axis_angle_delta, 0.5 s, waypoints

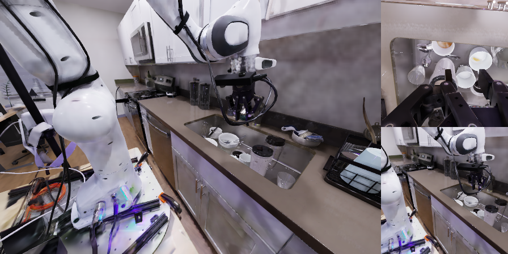R 457 -186 223, 10 -12 -99, -4 99 -12, 39. Camera 29 -416 412, 53 72 -45, 80 -60 -1

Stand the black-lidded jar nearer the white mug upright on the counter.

position: 16.1 -3.3 -14.9; rotation: 0.09 0.32 0.94 24.0; gripper: 3.9
